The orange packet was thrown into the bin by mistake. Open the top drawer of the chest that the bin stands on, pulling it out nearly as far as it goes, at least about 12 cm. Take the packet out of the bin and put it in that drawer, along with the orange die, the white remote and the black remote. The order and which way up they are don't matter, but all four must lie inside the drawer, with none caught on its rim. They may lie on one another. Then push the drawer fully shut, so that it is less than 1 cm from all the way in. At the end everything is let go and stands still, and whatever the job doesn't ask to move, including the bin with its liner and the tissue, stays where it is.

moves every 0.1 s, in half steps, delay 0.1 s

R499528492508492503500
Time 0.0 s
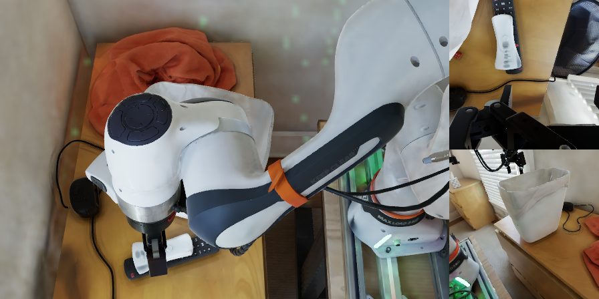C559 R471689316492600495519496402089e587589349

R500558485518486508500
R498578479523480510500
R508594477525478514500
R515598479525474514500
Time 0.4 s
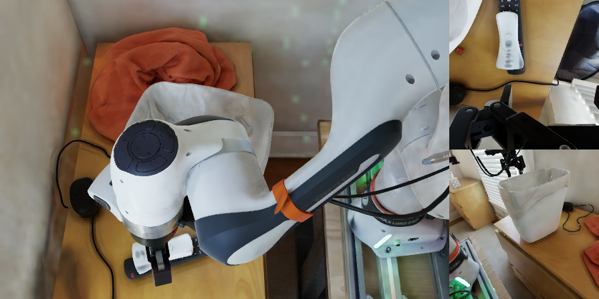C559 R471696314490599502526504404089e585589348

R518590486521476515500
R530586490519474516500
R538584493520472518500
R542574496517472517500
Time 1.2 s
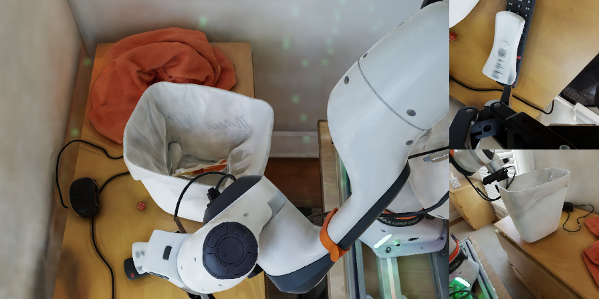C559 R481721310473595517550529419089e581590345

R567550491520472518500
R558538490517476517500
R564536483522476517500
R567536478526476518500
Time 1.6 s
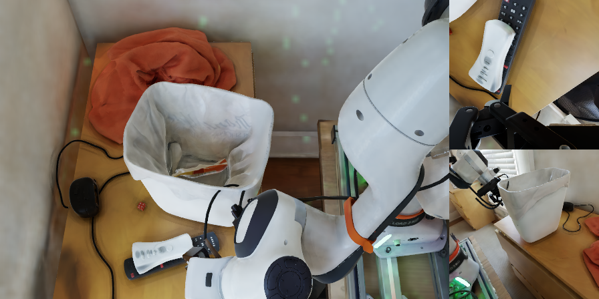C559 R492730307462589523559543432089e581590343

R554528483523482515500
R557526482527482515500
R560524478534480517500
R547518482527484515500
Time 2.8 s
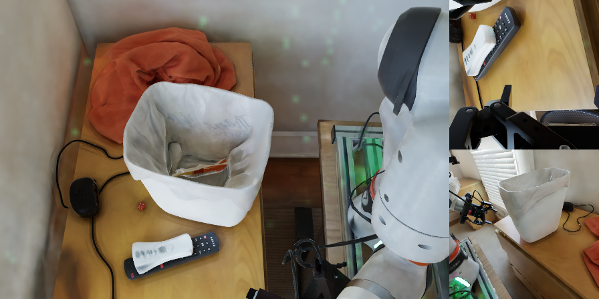C559 R519743306434561543561577484089e569595331

R516528545514484509500
R507522540509488507500
R501518536507490508500
R499516530505492507500
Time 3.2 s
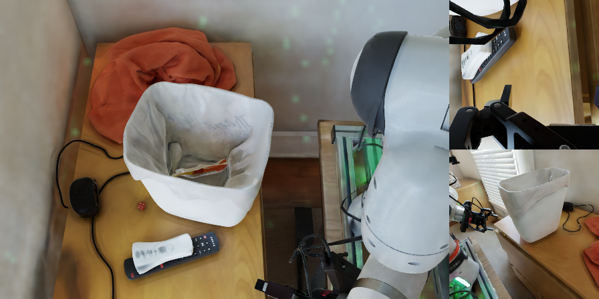C559 R522748313428555542560580496089e562599327

R497510520502494506500
R495508515501494504500
R490508513501496504500
R485508512502496506500
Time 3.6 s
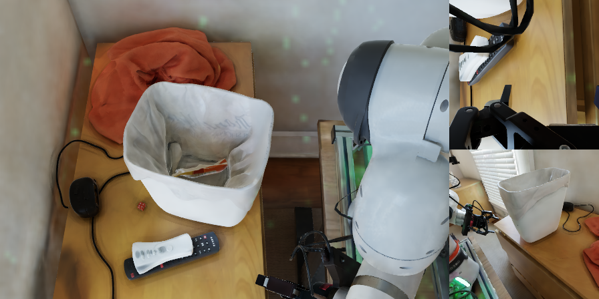C559 R522750316427554542559581499089e559601326

R486510514500496506500
R488512513
R491508510
R494504507
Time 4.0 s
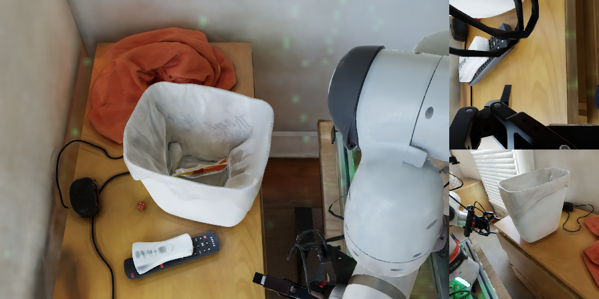C559 R521751317426553541558581500089e557602326

R494500502
R494496500
R494496500
R494496500
R494496502
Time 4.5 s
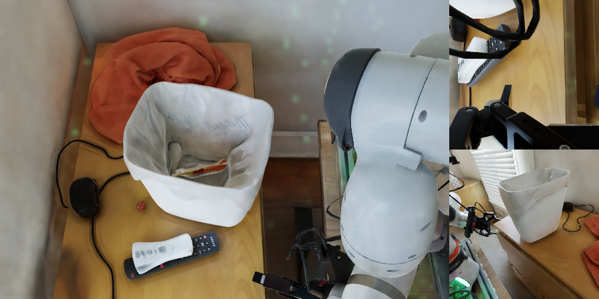C559 R521752318426553541558582500089e556603325

R496498501
hold
hold
hold
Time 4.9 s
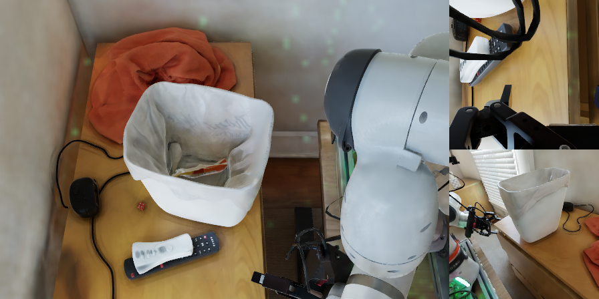C559 R520752318425552540557582500089e556603325

hold
R497506503
R495514504502498499500
R486524503499496498500
R480532504
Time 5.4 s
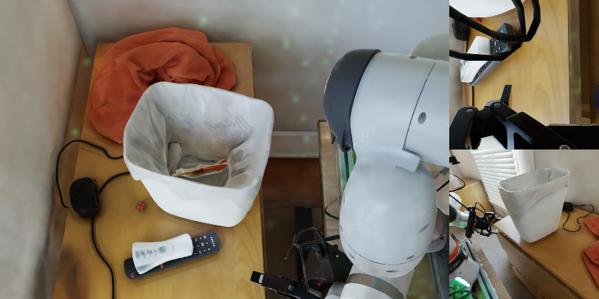C559 R519752318424552539557582501089e555603325

R475532501497494497500
R470530499495494498500
R466526496493494498500
R466522496492494497500
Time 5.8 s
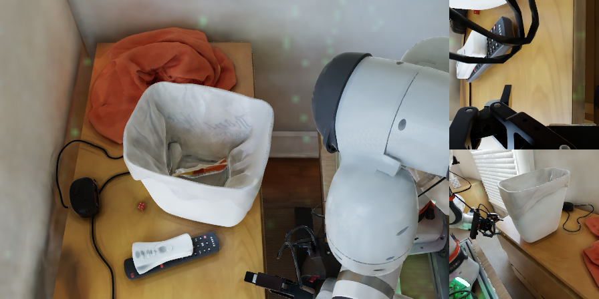C559 R516755319422552535556583502089e552605325

R466522496492494497500
R466524496491494495500
R471526498491494493500
R474528500491494493500
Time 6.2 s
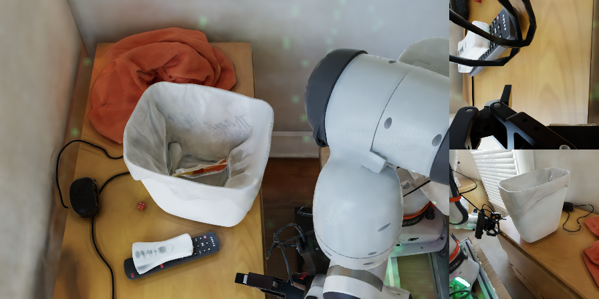C559 R510757318420552529555584503089e549606326

R478526500492494490500
R483526500494496490500
R489526500492498486500
R493526498494498485500
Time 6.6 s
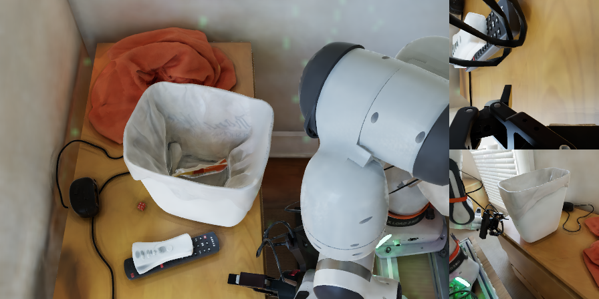C559 R507759318419554523556583503089e547607328

R499524498494500485500
R502520499496500484500
R508516499496502484500
R517516500494502485500
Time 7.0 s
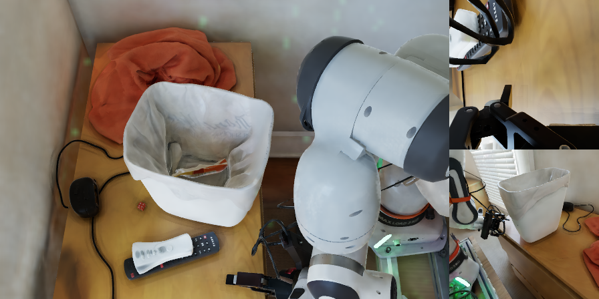C559 R506761318421557521559581502089e547607330

R524514501494504485500
R530514501492504486500
R538514504493508488500
R545514506491512488500
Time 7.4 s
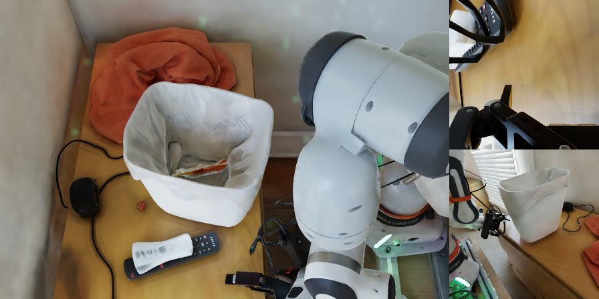C559 R507761318422559521560580500088e547606330

R552514507491518488500
R559516509492522486500
R564516509493526488500
R566516508493528488500
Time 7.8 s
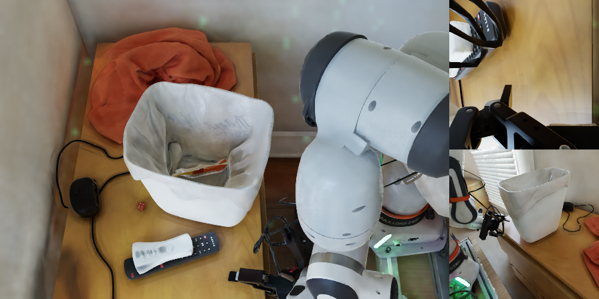C559 R509761319424560524560580493088e548606330

R566516508493528488500e512498487
R565516507491528488500e510498487
R562516505491528488500
R562516504491530488500
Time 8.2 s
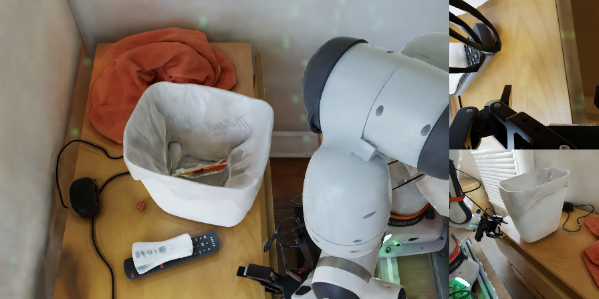C559 R514761321428561533559579483088e549605329

R562516504491530488500
R563516501493532488500
R563516501493532488500
R562518499493534488500
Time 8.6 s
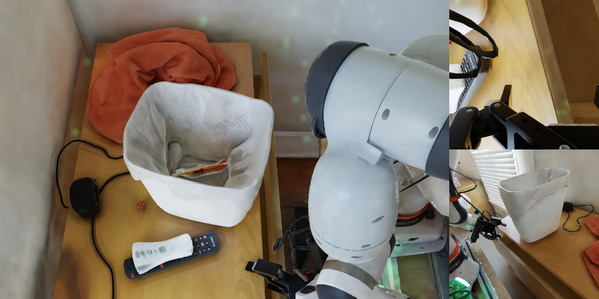C559 R519761324433562541556578473088e550605328

R563518497491534488500
R563518497491536488500
R566520493490536487500
R568522493490538487500
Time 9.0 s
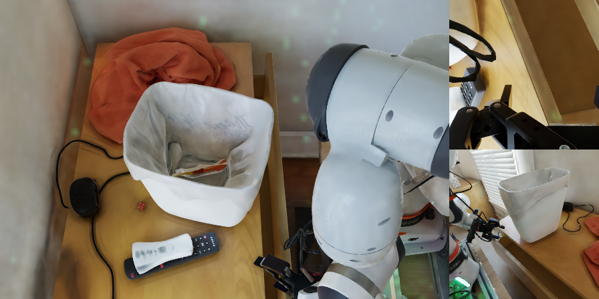C559 R524761325439563548552577464088e550605327

R570524492490538485500
R570524492490538485500
R571526489489540483500
R571526489488542481500
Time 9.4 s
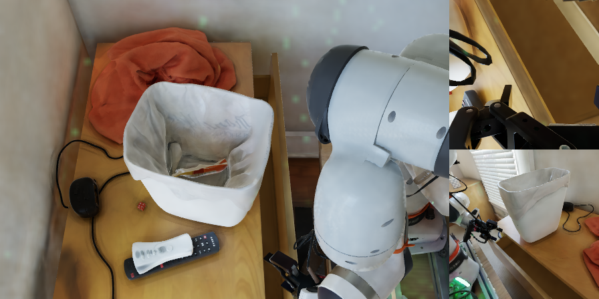C559 R530761327450565557546576453088e550605327

R573528488487542477500
R574528490485542478500
R575528490483544474500
R575526490483544474500
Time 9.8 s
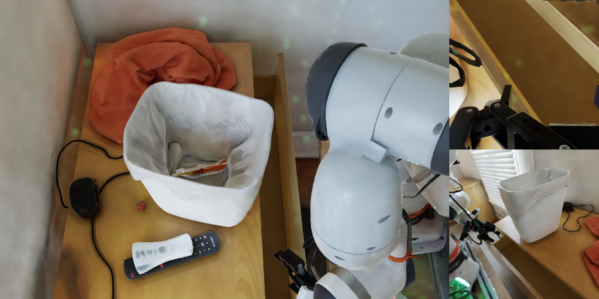C559 R535763328462569561540572444088e550605328

R573524488485542472500
R566520487485538474500
R557518486486530475500
R550514485487524479500
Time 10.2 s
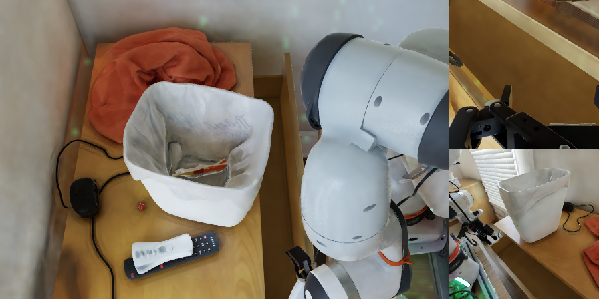C559 R542765329480575563533566432088e548605331

R548512485489520478500
R546510486490518480500
R546508486490518480500
R546508486490516480500
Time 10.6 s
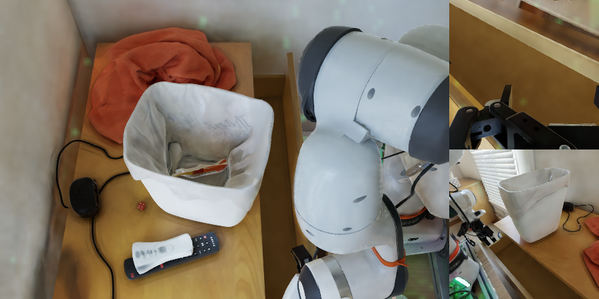C559 R545766329490578562528562427088e547605334

R544506487490514480500
R540506486491512482500
R535504486492508484500
R531504486492504486500
